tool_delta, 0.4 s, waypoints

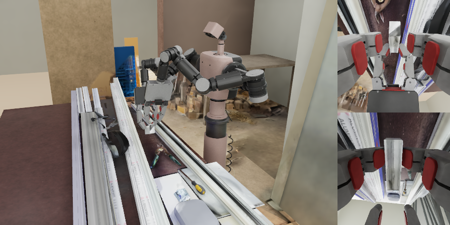R -125 743 1745, 9 86 -50, 95 8 30, 23. L -93 654 1675, -18 94 30, -95 -8 -30, 57. Camera 866, 0 34 94, 100 0 0

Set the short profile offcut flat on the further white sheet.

R500500500500500500499 L502501569501500500499
